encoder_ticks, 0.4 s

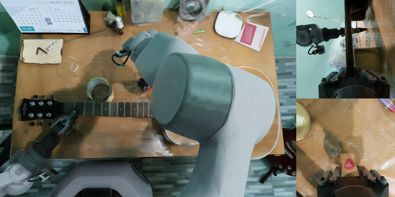R joints 36 78 -133 68 110 -34 -23, 500 -232 13, -8 -5 -100, 74 -67 -2, 39. L joints 45 -49 52 -86 45 21 -44, 413 -4 90, 77 -64 -1, -1 1 -100, 20. Camera 299 -193 869, 18 -4 -98, -1 -100 4
2452,2937,536,2817,3304,1658,1785,39,2554,1490,2638,1070,2562,2283,1553,20

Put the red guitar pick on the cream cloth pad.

2448,2937,535,2818,3309,1665,1795,28,2554,1490,2638,1070,2562,2283,1553,0
